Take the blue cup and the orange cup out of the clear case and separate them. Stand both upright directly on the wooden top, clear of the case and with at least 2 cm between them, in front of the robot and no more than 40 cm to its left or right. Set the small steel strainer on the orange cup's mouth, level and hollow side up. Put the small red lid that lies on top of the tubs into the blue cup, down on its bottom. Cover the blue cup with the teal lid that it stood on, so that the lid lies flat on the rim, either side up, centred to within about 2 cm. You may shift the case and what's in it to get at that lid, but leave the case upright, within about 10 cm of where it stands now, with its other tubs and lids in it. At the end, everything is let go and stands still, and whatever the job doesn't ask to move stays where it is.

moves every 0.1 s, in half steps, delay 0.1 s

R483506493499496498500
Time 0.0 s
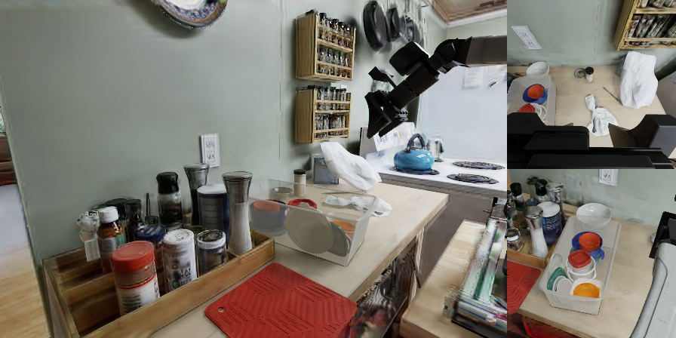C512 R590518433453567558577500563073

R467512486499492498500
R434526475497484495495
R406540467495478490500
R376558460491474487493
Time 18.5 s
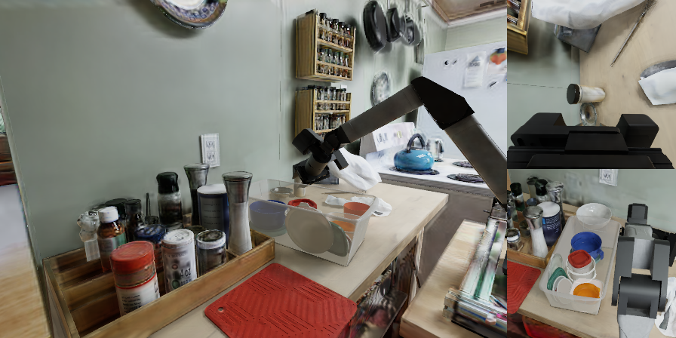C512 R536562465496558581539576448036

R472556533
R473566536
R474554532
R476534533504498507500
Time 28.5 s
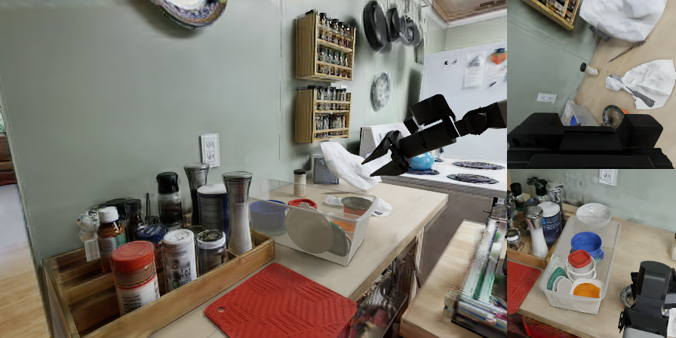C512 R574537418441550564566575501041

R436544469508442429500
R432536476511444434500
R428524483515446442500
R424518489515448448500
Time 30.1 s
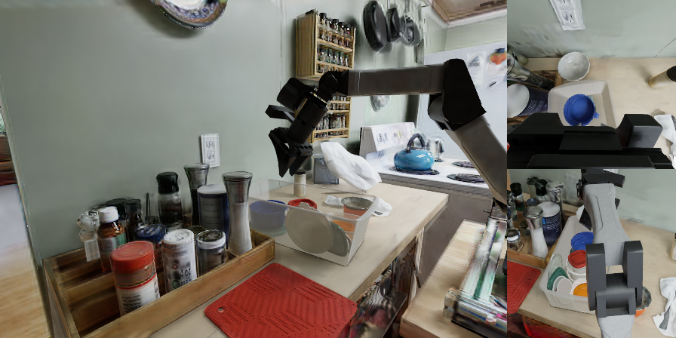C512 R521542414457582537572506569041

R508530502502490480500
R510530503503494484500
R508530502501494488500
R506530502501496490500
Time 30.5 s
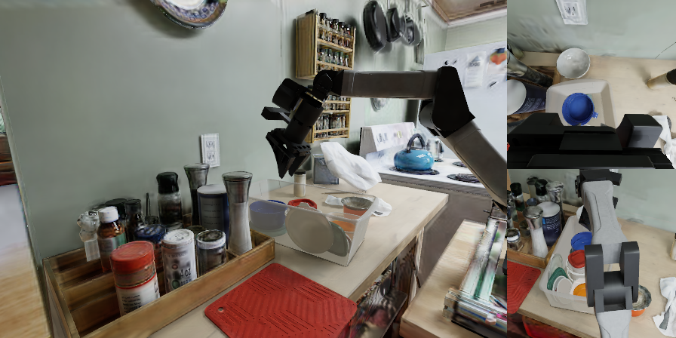C512 R521542414460584537570502571041

R505528504501496490500
R505528504501496490500
R503528503500496492500
R501524502500496494500
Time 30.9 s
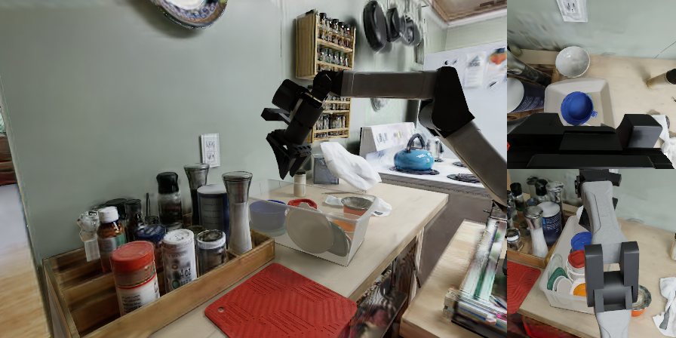C512 R522544414462585537570501572041

R501516502
R501512502
R500508500
R500508500
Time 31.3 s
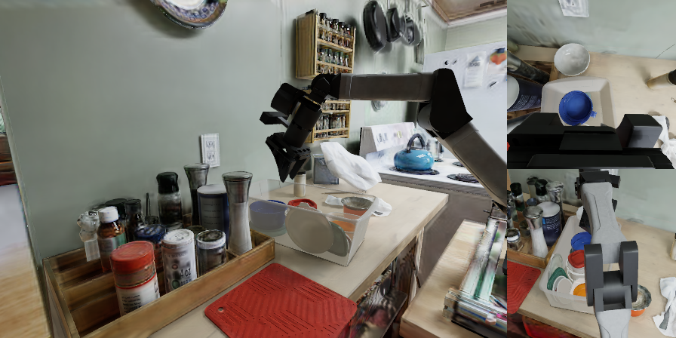C512 R522545414462585536569499573041

R500508500
R500506500
hold
hold
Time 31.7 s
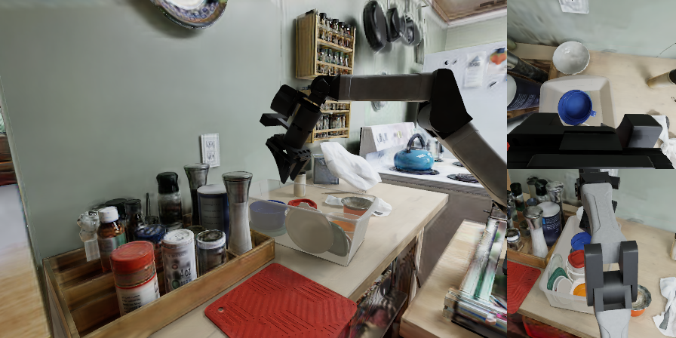C512 R522546414463586536569499573041

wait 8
R489516509500500500492
R480534517500500500492
R469562527499500498486
R461578535499500498495
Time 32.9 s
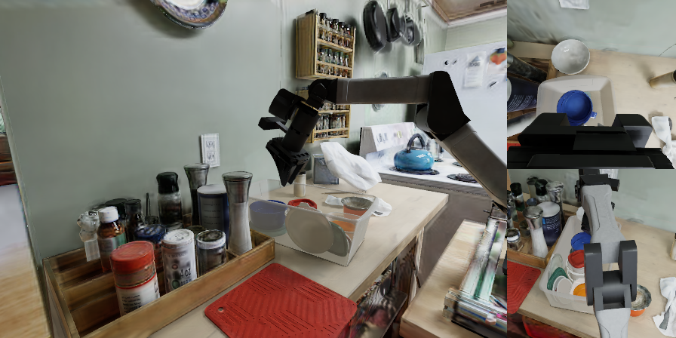C512 R521552415465587535569498573029

R463574535499500502492
R470562533502500507500
R477538522504500509500
R482528513504498509500
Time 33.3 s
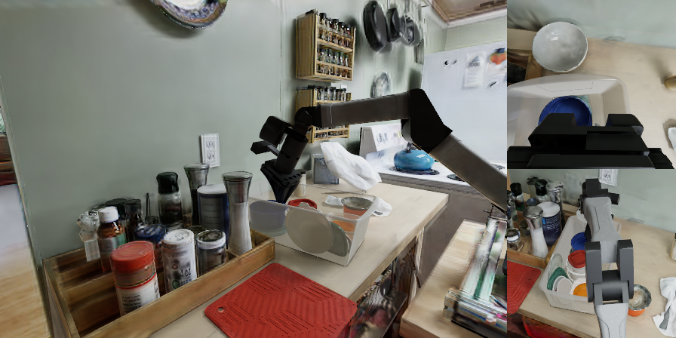C512 R518566418469588535569496572018

R483508510503498511500
R486496506502498509500
R488484507502498509500
R488476507502498509500
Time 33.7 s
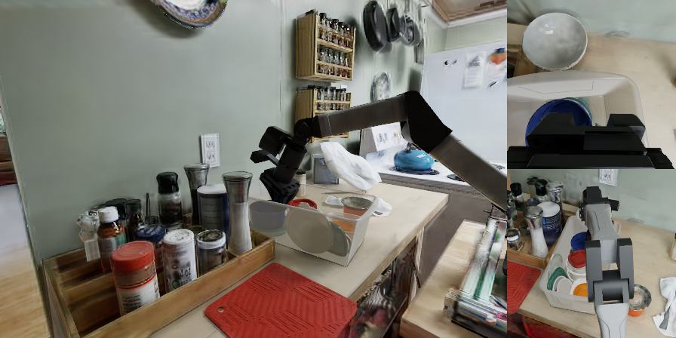C512 R517571419468588535569496572019

R490476505502498507500
R492478506500498506500
R494478505
R494478505
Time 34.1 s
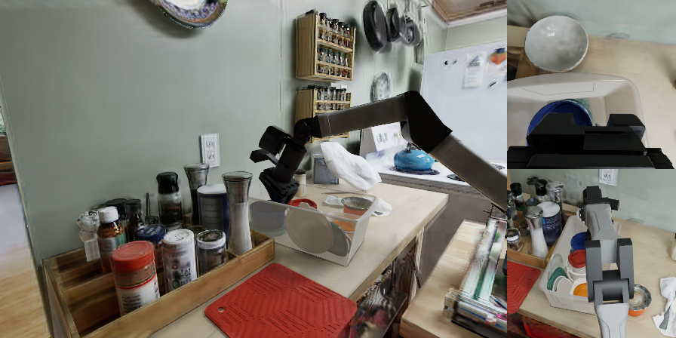C512 R517571419467588535569497572019

R494478505
R495480503
R493480502
R494480500
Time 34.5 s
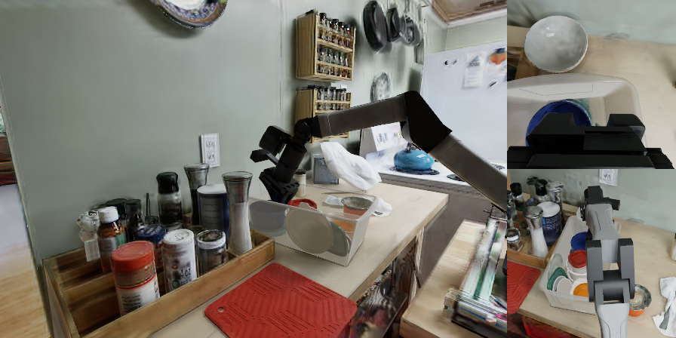C512 R517571420467588535569497573019

R496480501
R498486501
R500488500
R500488500
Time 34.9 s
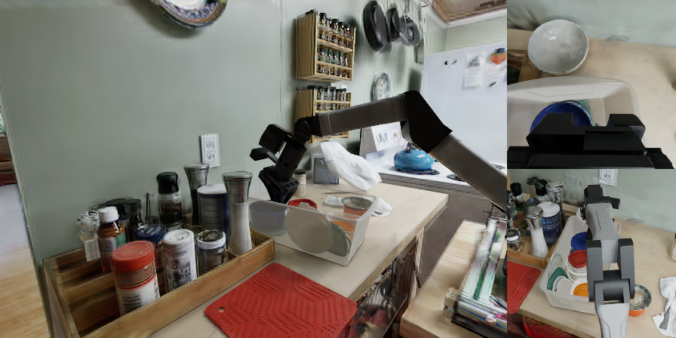C512 R516570420466587535569498573019

R500490500
R500494500
hold
hold
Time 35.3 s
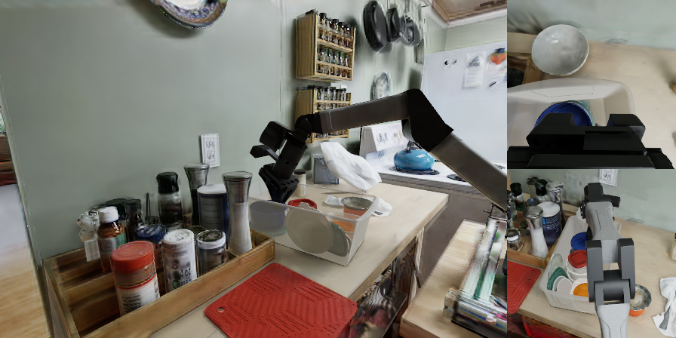C512 R516568420465587536569498573019

R501504498
R502504499
R502504499
R502504499
R502506499
R502504499
R502504499
R502504499501502498481
R502504499501502498481
R501504498501500498493
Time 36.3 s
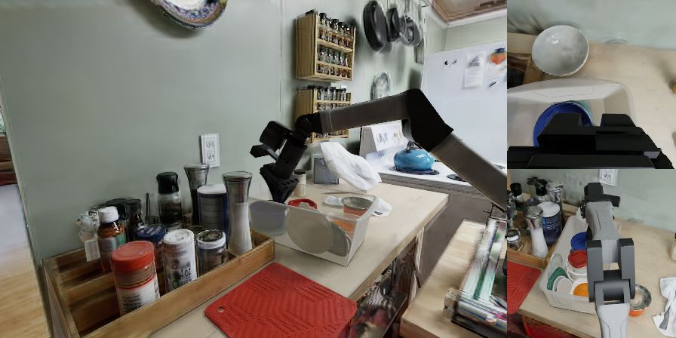C512 R516568420465587535569498573003

R501504498
R501504498
R502504499
R502482501
R502458501
R506426500500502500498
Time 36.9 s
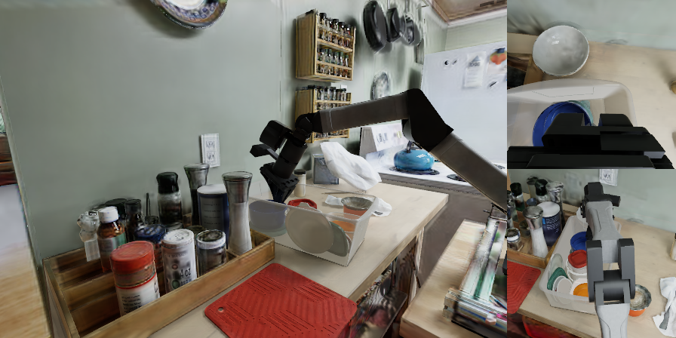C512 R515564420464586536569499573003

R513416498
R540416491499500496498
R560420486498500491498
R577440485496500486498
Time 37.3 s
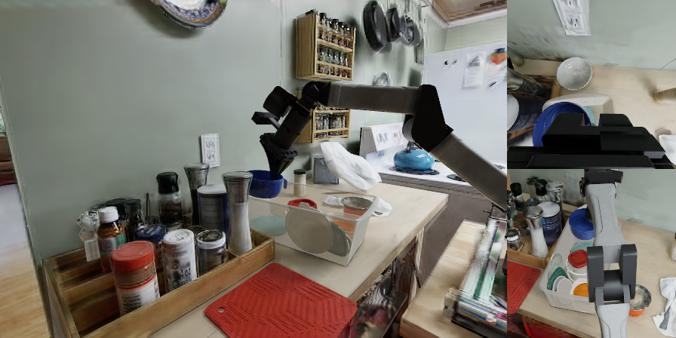C512 R515544420456581539569503573003

R577428487498500491498
R556438495
R538458498
R525492501
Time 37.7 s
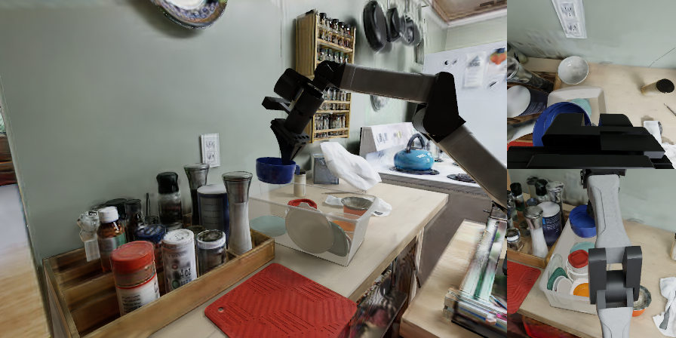C512 R521534419456581539569502572003

R518518501497500489498
R518526501495500488498
R516524503497500489498
R510520503498500491498
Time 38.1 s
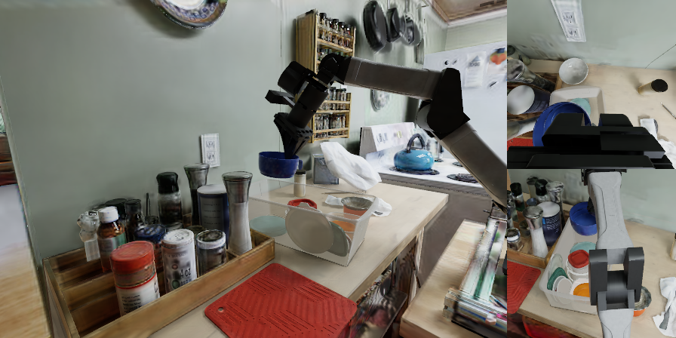C512 R523532419457581539569502572003

R506520502498500493498
R502518501
R500516500
R498514501
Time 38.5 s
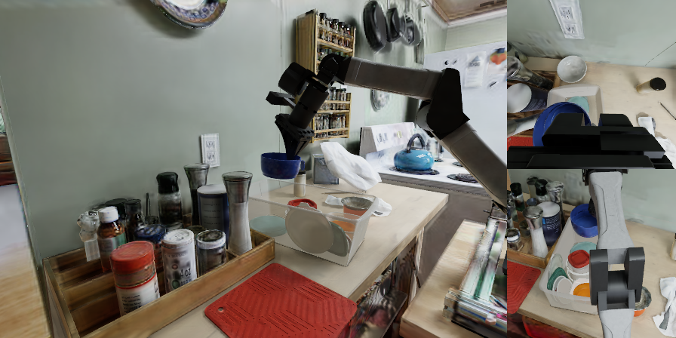C512 R524533419458582538569501572003

R498514501
R498514501
R498508501
hold
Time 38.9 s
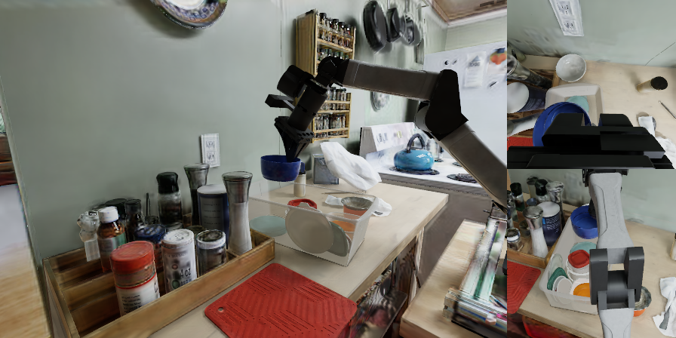C512 R524534419459583538569501572003

hold
hold
R517490520500496500498
R536482542500490500498
R565470577499484498498
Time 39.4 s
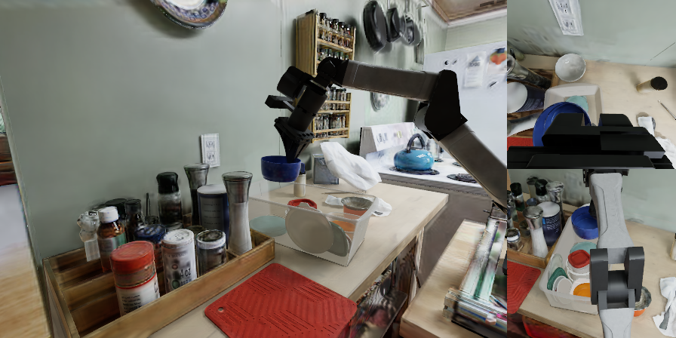C512 R525535420460584538569500573003

R587448604500478500498
R592428622506472508498
R591424626511464513498
R577444624515460515498
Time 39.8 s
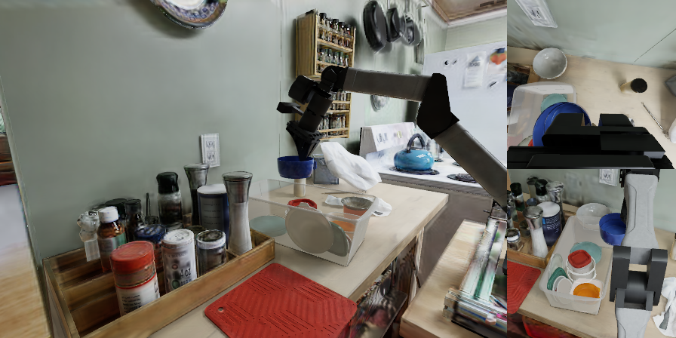C512 R542537443463587533564498577003

R559456621518456518498
R528488589515462515498
R501520563510466509498
R477554531501474502498
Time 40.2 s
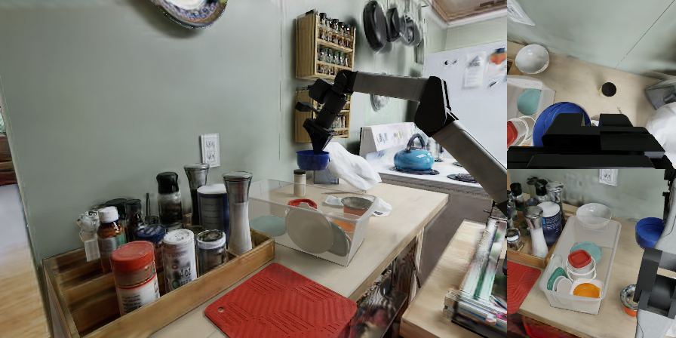C512 R555536462458585531555497583003

R460580503495480496498
R465584492496486499498
R468574489501490502498
R471570483506492508498
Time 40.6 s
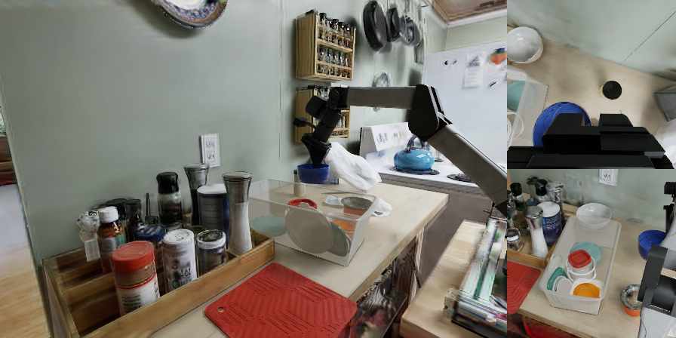C512 R555556460464592519549501587003

R467542491516494517498
R461512499524496526498
R455494512528496531498
R451484519529498529498
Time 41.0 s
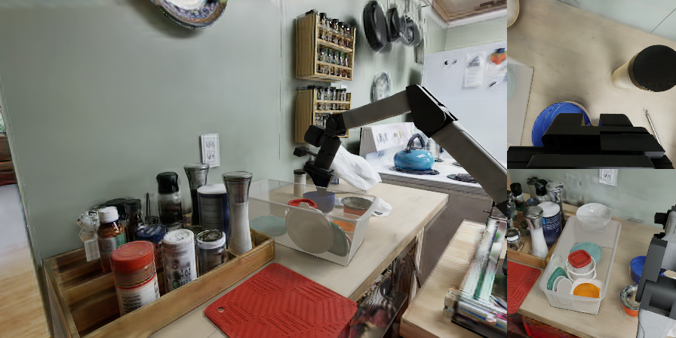C512 R558572455468593515548503588003

R458498515522498523498
R461496512518498518498
R469494508513498514498
R474494505509498511524
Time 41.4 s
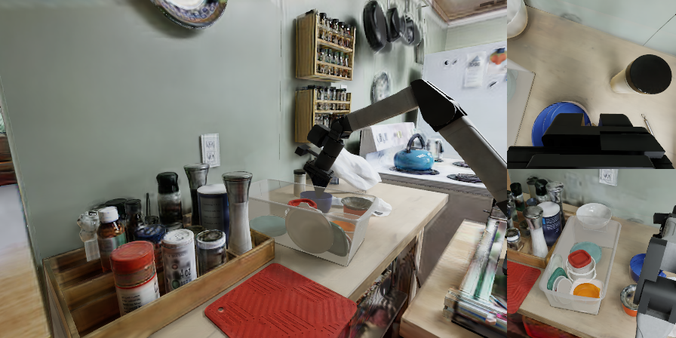C512 R556572457461589521548500588003

R477496502508498509524
R479494500508498509520
R477490500508498509500
R479486500506498508500
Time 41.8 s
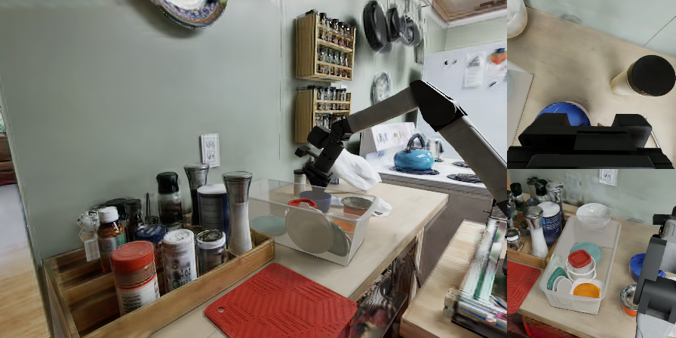C512 R555574457459589522547500588027

R485480502507500506500
R491482504505500506500
R497482503
R501484502
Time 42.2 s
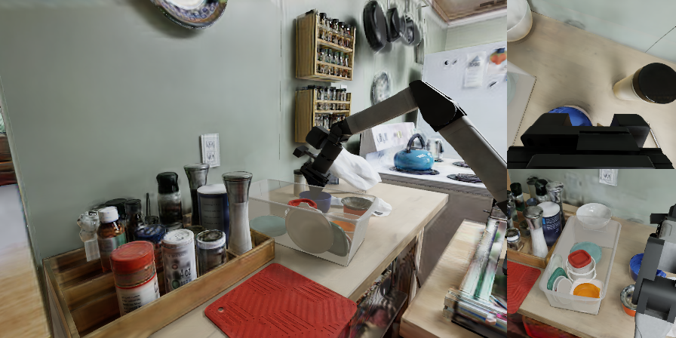C512 R552574457457587524546499589026

R504486499
R504488499
R502492501
hold
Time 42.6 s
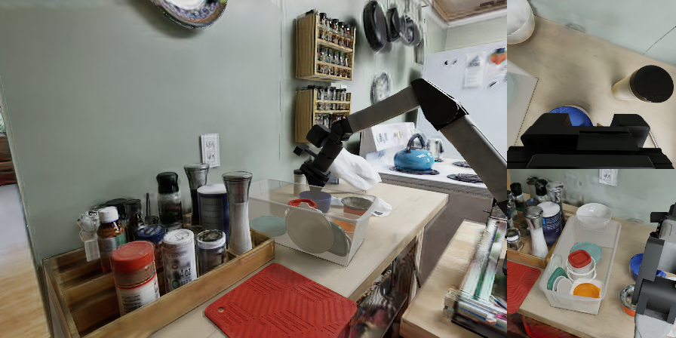C512 R552572457456586525546498589026

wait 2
R502476501
R501450498
R499404489499496498500
R497366482499490496500
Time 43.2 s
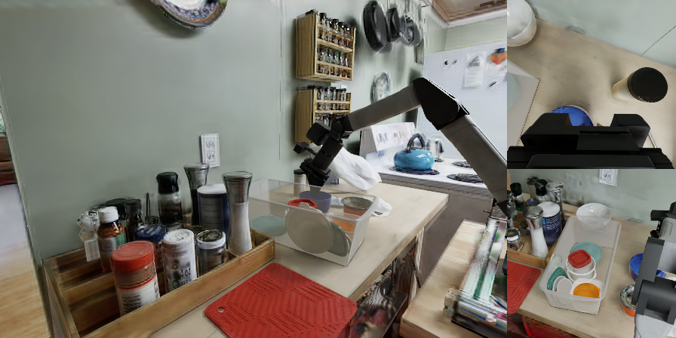C512 R552567457456586525546498589026

R495356446497476489514
R492366404495462482514
R489422349489446472531
R491472314485438465522
